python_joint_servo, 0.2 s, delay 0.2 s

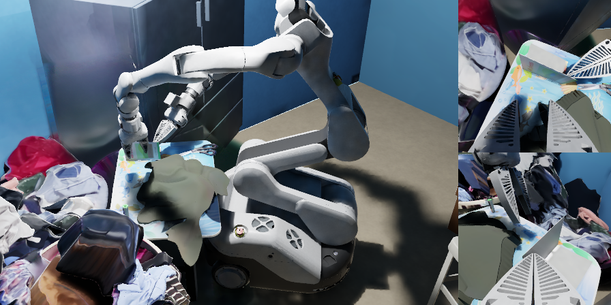R joints -37 -43 -37 -114 32 -39 16, 526 31 81, 47 68 -57, 82 -57 0, 0. L joints -56 38 134 -80 -84 36 -32, 570 153 109, 8 -35 -93, -83 -55 13, 57. Base. Camera -26 1771 1263, 12 -82 -56, -99 -14 0
right.servo_j([-0.654, -0.751, -0.638, -1.991, 0.564, -0.674, 0.287])
right.gripper.move(0.000)
left.servo_j([-0.970, 0.669, 2.333, -1.403, -1.472, 0.626, -0.553])
left.gripper.move(0.057)
base.move(0.000, 0.000, 0.000)

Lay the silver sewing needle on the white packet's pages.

right.servo_j([-0.654, -0.750, -0.639, -1.992, 0.564, -0.678, 0.284])
left.servo_j([-0.977, 0.610, 2.371, -1.369, -1.196, 0.544, -0.726])
left.gripper.move(0.044)
base.move(0.000, 0.000, -0.001)
